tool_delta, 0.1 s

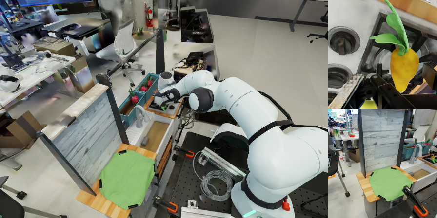R -21 852 978, -10 93 36, -99 -10 -2, 60. Camera 911, 0 69 72, 100 0 0

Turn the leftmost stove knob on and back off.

R501499499500500500499
